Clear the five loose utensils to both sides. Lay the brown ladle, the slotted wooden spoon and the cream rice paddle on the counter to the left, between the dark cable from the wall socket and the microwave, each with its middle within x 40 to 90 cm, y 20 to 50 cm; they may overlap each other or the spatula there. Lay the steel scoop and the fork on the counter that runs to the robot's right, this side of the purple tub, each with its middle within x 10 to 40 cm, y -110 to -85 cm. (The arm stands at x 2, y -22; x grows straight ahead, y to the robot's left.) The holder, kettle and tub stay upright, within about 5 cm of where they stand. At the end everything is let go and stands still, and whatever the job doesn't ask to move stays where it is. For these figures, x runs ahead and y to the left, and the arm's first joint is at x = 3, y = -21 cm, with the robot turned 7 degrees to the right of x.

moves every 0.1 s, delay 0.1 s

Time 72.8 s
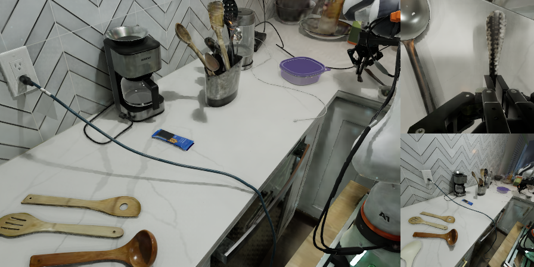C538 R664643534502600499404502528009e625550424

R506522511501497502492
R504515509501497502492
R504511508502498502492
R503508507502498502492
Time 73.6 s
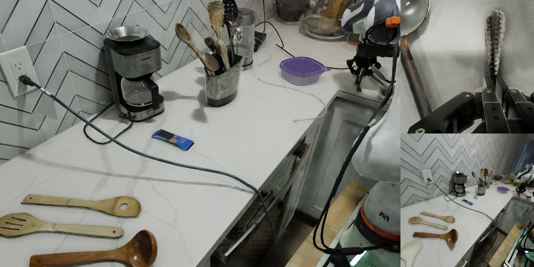C538 R667653536502600498404503527009e627556428

R501501505501497502492
R501502505501498502520
R500502505501498502520
R500502505501498502520
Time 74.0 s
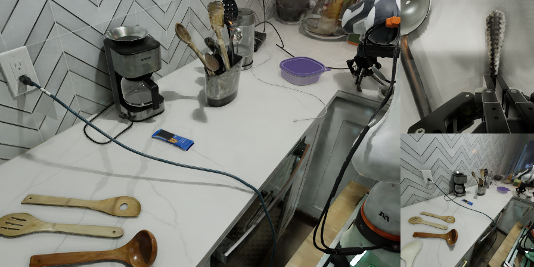C538 R667653536502600498404502527013e627556428

R501501505501498502511
R500501505
R501501504
R501500503
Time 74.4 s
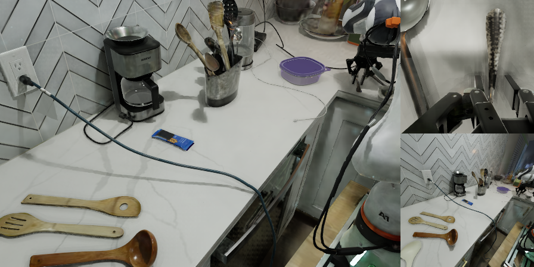C538 R667654536500600499403501526029e627556428

hold
hold
hold
hold
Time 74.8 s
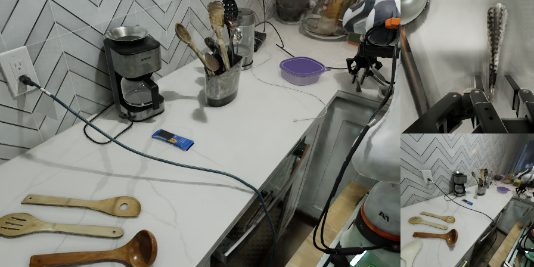C538 R667654537500600500403500525029e627557429

R499500498
R499500498
R499490498
R499479498
R499458496
R498440493
R496431487
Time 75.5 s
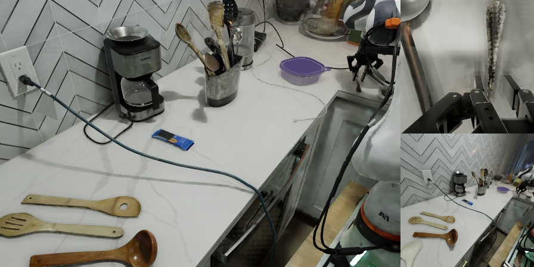C538 R668649538500600500403500525029e627556428

R494430482
R493442479
R494455479
R496473482
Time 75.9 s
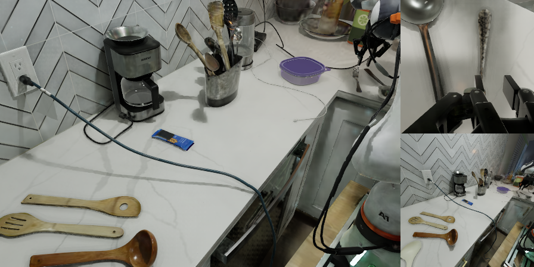C538 R667631536499600501403499525029e627551424

R497486485
R498495487
R499497488
R499497488
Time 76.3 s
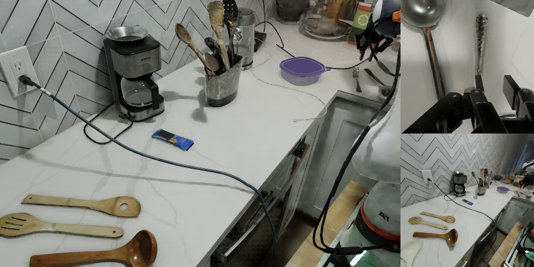C538 R666627535499600501403499525029e626549422

R499496489
R499495491
R500495494
R500497497
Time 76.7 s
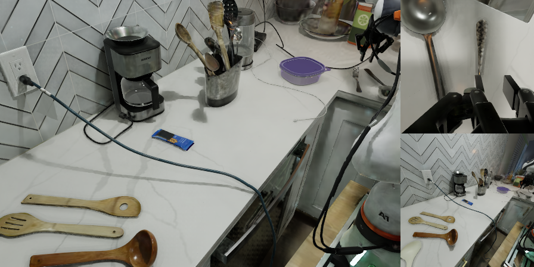C538 R666627533499600500403499525029e626548421

hold
hold
R501502502
R501502502
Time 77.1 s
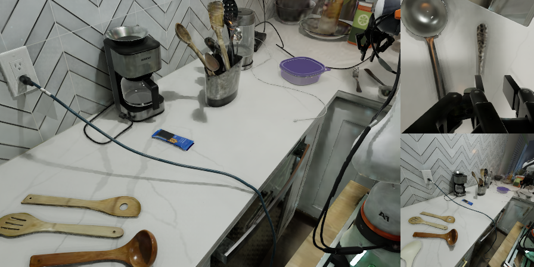C538 R666626532500600499403500524029e625547420

R501501503
R501501503
R501501503
R501501503
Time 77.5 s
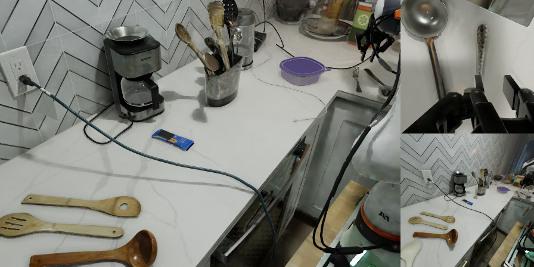C538 R666626532500600499403500525029e625547420

R501501503
R501501503
R501501503
R501501503
R501501503
R501501503
R501500503
R501500503
R501500502
R500500502
hold
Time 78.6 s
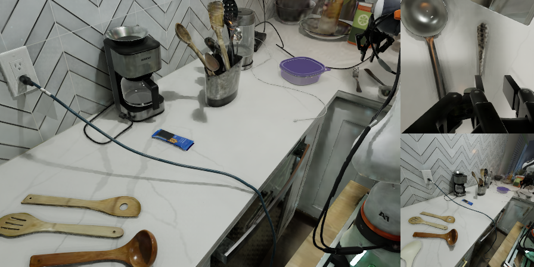C538 R666626532500600499403500525029e625547421

hold
hold
hold
hold
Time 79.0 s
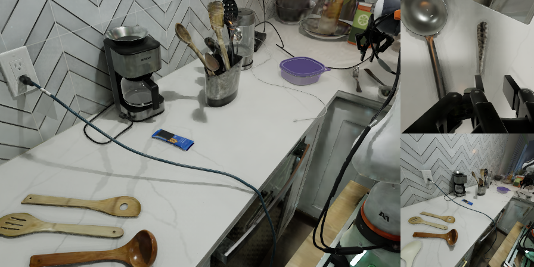C538 R666626533500600499403500525029e625547421

hold
hold
hold
hold
